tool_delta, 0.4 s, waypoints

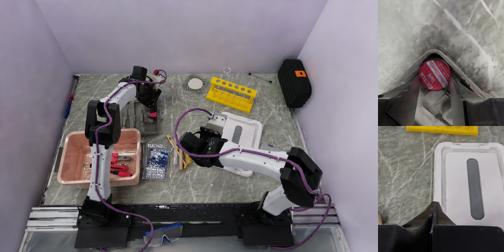R 112 799 451, 31 36 88, 94 -2 -33, 0. L -169 936 696, 33 84 42, 78 1 -63, 41. Camera 965, 2 86 52, 100 -2 0

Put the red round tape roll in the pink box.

L513505463499498499459
